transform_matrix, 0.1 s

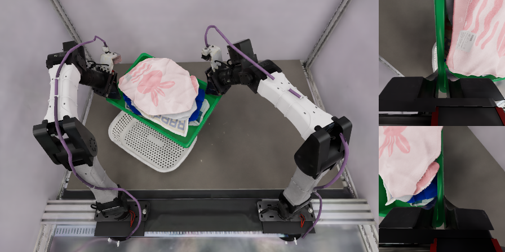R 393 -28 242, 38 69 -61, 82 -56 -11, 13. L 398 325 213, 37 -46 -81, -56 -80 20, 14. Camera -110 18 860, 49 3 -87, 0 -100 -4
right matrix: 0.421 0.822 0.384 0.393 0.460 -0.558 0.690 -0.028 0.782 -0.113 -0.613 0.242; gripper: 0.013
left matrix: 0.739 -0.562 0.372 0.398 -0.379 -0.803 -0.460 0.325 0.557 0.199 -0.806 0.213; gripper: 0.014

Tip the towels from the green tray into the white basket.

right matrix: 0.311 0.824 0.473 0.403 0.539 -0.563 0.626 0.002 0.782 0.061 -0.620 0.250; gripper: 0.000
left matrix: 0.679 -0.601 0.422 0.414 -0.376 -0.778 -0.503 0.352 0.630 0.182 -0.755 0.206; gripper: 0.000
